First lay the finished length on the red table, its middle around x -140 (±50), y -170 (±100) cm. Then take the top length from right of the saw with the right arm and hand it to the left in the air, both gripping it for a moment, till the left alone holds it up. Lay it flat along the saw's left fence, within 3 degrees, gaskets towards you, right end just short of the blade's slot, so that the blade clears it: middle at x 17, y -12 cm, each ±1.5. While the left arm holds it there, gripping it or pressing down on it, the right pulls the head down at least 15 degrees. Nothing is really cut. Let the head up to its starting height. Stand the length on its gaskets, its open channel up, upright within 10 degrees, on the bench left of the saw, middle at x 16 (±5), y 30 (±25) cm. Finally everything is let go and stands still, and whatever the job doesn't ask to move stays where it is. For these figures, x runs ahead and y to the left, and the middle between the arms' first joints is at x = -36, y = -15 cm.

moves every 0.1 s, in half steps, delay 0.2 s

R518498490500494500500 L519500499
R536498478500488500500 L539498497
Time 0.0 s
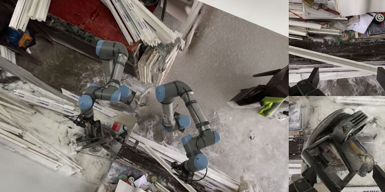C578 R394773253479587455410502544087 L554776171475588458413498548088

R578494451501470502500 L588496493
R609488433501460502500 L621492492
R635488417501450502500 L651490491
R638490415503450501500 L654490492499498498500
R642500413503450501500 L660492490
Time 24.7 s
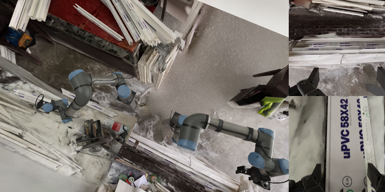C578 R257867304452586516531500595074 L663772164477588457411500546087

R501500502500500500460
R500498500500500500460
R500488500500500500460
R502480499500500500460
R500454500500500500460
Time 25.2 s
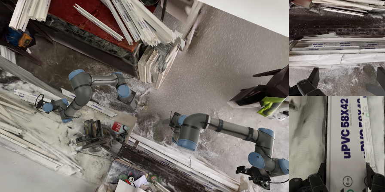C578 R257867304453587516531500595060 L663772164477588457411500546087

R500432500501500502460
R509410499498492501490
R519400499499486503490
R529396500498478501490
R533402502500478500490
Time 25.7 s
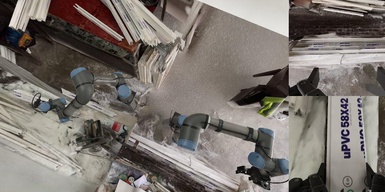C578 R259854304452587515529500596060 L663772164477588457411500546087

R527426501500480500490
R518448502500488500490
R508478502
R504488502
R498496501
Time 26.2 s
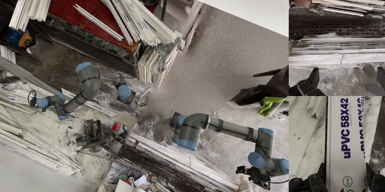C578 R264837304451587508515500599060 L663772164477588457411500546087

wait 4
R506480498498496501490
R514462495498492501490
R533418492500482500490
R548390492502474499490
R564362483500466500490
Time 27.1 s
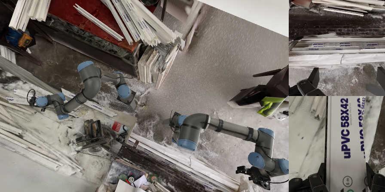C578 R266832304450587505512501599060 L663772164477588457411500546087

R567358478500462500490
R581360469500456500490
R588366462501452502490
R601376453498448501490
R605380448500446500490
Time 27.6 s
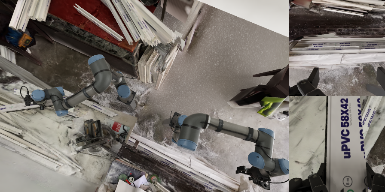C578 R281802300451587491483500598060 L663772164477588457411500546087

R613390442500442500490
R617398437501440502490
R625416431500440500490
R631426425500440500490
R637444421500440500490
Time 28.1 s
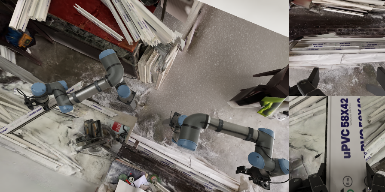C578 R307776287459587471441500581060 L663772164477588457411500546087

R639456417500440500490
R643474415500440500490 L484494499502496499500
R643484412500442500490 L471488496504490499500
R645492411500442500490 L433474490513480498500
R643496412500444500490 L409464484519472499500
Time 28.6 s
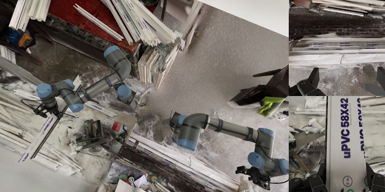C578 R338765268477587455411500545060 L662771164478588458411499545087

R643500412502444499490 L386454481523466499500
R644500413502444499490 L383452481523464499500
R643500412502446499490 L380448480524464496500
R644500413499448498490 L380450480524464496500
R643502415499452498490 L378450481525464497500
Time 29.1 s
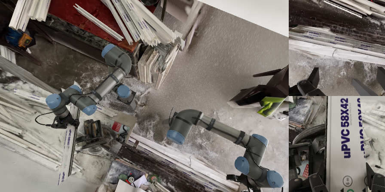C578 R368764250497587450400499506060 L643764161487593467403495525087

R643504415500454500490 L377452483523464499500
R643506415502456499490 L377458483524464500500
R643506415502458499490 L376462485523464501500
R641506416502460499490 L374468489524462503500
R640506414500462500490 L372472493524462503500
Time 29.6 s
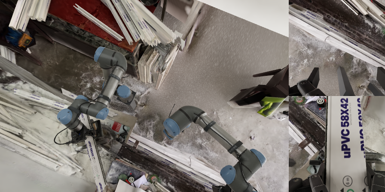C578 R403764228518587453406500465060 L612752156496599485400495492087

R638508415500464500490 L368478495523460506500
R638508415500466500490 L370482497523460506500
R639508417500470500490 L369488503523460509500
R639510417500472500490 L367492504521462510500
R639510417500474500490 L366500509521462513500
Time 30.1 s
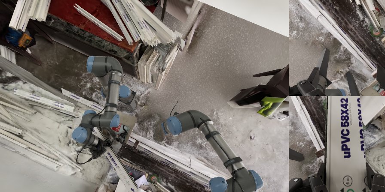C578 R435765209531587460421500439060 L582746155494600502408496461087

R639512417500474500490 L367504511519460514500
R639512417500476500490 L368510515519460514500
R639514417500476500490 L368512515517460515500
R638512415501476502490 L366516517517460515500
R638512415501474502490 L367516518517460515500
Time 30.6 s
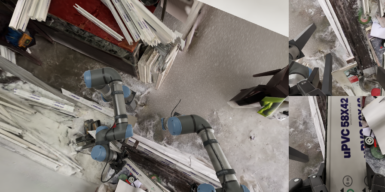C578 R467767190538586467435500424060 L551746157482597514425496434087

R634512420500476500490 L372516518517462515500
R631514425502476499490 L378514516517464515500
R597512443502482499490 L409512512514472510500
R568510461501486502490 L437506507509480506500
R528506484 L472504502504492502500
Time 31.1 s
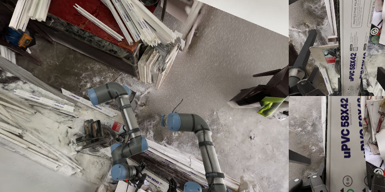C578 R497769172544586475451500413060 L522750161465592519449499414087

R514504493 L488502501
hold
hold
hold
hold
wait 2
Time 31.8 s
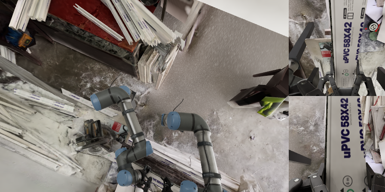C578 R503770169544587477454500411060 L516750162463591520454500411087

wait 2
L496512501
L492524503
L480552509500500500495
L471570515498500501495
L465582516500500500491
L467580515500500500495
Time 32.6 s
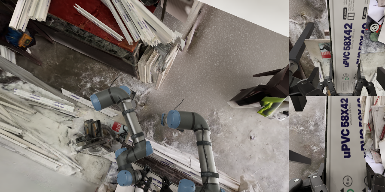C578 R503770168544587477454500411060 L514757162463591520454501411085

L475558512500500500493
L482538512
L490516507
L493510505
hold
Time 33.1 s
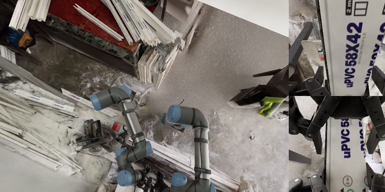C578 R503770168544587477454500411060 L509771165463591520454501411075

hold
L499498503500500500493
L499498503500500500493
L499498503500500500460
L500498500500500500460
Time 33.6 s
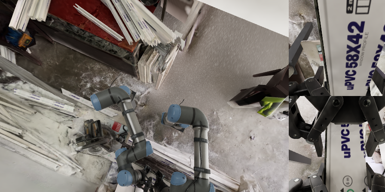C578 R503770168544587477454500411060 L508772165463591520454501411072

L500498500500500500460
L500498500500500500460
L500500500500500500460
L500500500500500500460
R500500500500500500514
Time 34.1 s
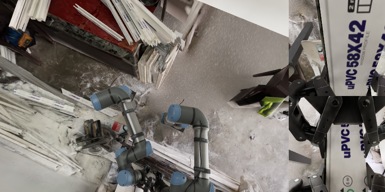C578 R503770168544587477454500411060 L508772166463591520454501411060

hold
R500498500500500500517
R500498500500500500512
R493486505500500500505
R487476509
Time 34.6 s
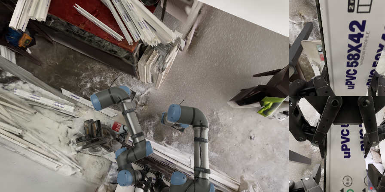C578 R503770168544587477454500411076 L508772166463591520454501411060

R464446522500502500508 L499518498
R448424533501504502506 L498536497
R416434565505514507507 L493582497
R398460589508522512500 L492612498
R381486610510530515500 L490640500
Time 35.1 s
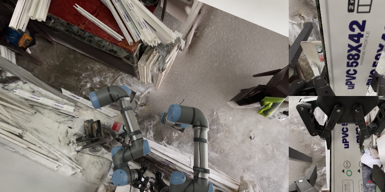C578 R497761173543587477453500412086 L508776165463591520454501411060

R380494611510532515500 L491642497499500503490
R380504611510534518500 L484644499
R380508608507534522500 L478644500
R384518603506536530500 L469642504
R385524598504538534500 L462638509
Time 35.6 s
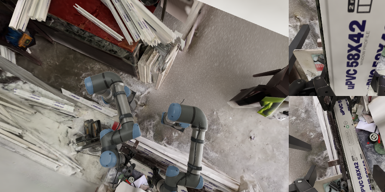C578 R471758197526593476433499425087 L505807165462590520454500411060

R389534593501540540500 L451630514
R391540589499542544500 L444624517
R395546584498542550500 L434618521
R397548580497542553500 L431614523
R403548574497540553500 L431606523
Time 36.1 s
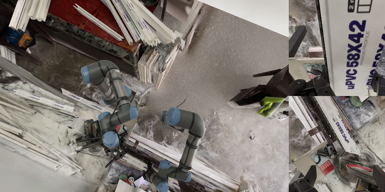C578 R445765219489596475417477449087 L494837167462590520454500411060

R406546572496538551500 L435600522
R431534555499528537500 L441590521
R451524538498520526500 L448584519
R478512517500510510500 L455572516
R490506507499504506500 L460566515
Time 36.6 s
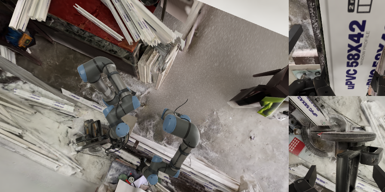C578 R425774234448584482421445474087 L479860171462590520454500411060

L470548513
L480534509
L491516504
L497508502
hold
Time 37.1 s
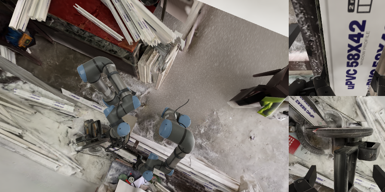C578 R423775235445582483422442476087 L472871174462590520454500411060

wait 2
R491508511 L497504502
R484514523 L492508503
R462532548500500500494 L486514505
R449542567499500498494 L482516505
R436556570499500498486 L486514505
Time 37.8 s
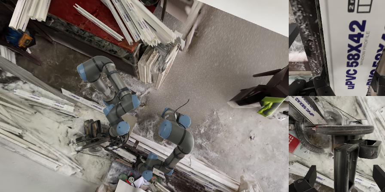C578 R421777238445582483422442476087 L471873174462590520454500411060

R439560559499500498492 L494512502
R443564534500500500481 L500508500
R448562516500500500489 L501508502
R465546502500500500486 L501504502
R477532501
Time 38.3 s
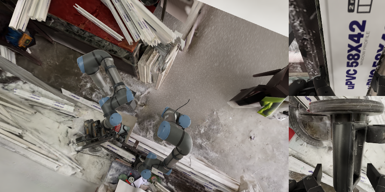C578 R408791250445582483422443476066 L469875175462590520454500411060

R490512500
R494506499
R500498500
hold
hold
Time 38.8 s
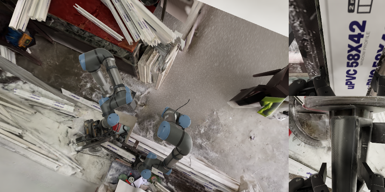C578 R404796251445582483422443476057 L469876175462590520454500411060

hold
hold
R503506501499500503500
R506512501498500504500 L500502500
R515532504498500511494
R522544507496500515494
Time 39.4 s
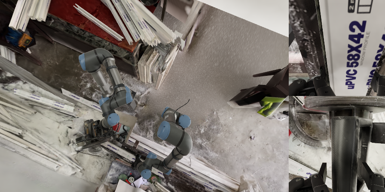C578 R404797251445581483422442476057 L469876175462590520454500411060

R527556508495500518495
R526558509494500519500
R523562509494500519500
R523562509495500521500
R520564508495500518500
